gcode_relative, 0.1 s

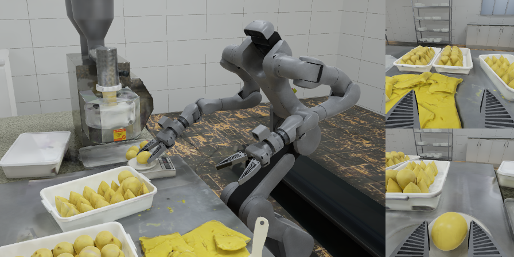R 430 -284 86, 87 13 -47, 15 -99 0, 76. L 349 265 212, 94 1 -35, 2 -100 1, 119. Base. Camera 1142 1321 865, -49 -80 -34, -85 52 0

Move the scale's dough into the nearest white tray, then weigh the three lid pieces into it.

T1 G91 G1 X0.1 Y-0.1 Z-0.4 A-0.1 B0.1 C-0.1 S61.0
T2 G91 G1 X0.0 Y0.0 Z0.0 A0.0 B0.0 C0.0 S119.2
